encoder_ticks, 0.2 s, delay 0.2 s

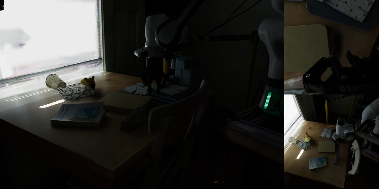R joints 83 25 -37 -127 25 145 -87, 383 392 88, 0 0 -100, -90 -43 0, 38. Camera -438 1104 449, 75 -58 -33, -62 -79 0
2992,2330,1633,604,2329,3696,1062,38

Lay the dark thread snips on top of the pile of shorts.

2984,2358,1648,621,2343,3702,1070,38
